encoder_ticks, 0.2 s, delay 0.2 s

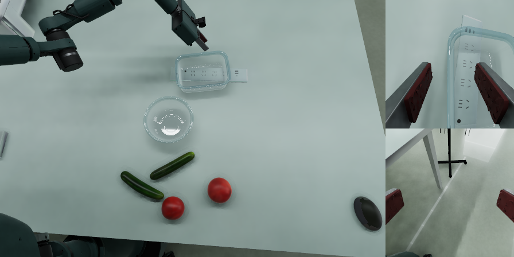R joints 74 -84 69 133 -20 -63 -157, 319 -413 106, 78 1 -62, -1 -100 -2, 86. L joints -136 -68 107 -65 -52 70 12, 658 455 102, 45 -42 -79, -33 -90 28, 38. Camera 427 -43 762, 9 32 -94, 91 -42 -6
2893,1090,2836,3565,1820,1333,261,86,505,1277,3266,1308,1460,2845,2189,38

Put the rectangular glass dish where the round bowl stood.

2893,1090,2836,3565,1820,1333,261,86,521,1265,3269,1326,1466,2819,2203,38
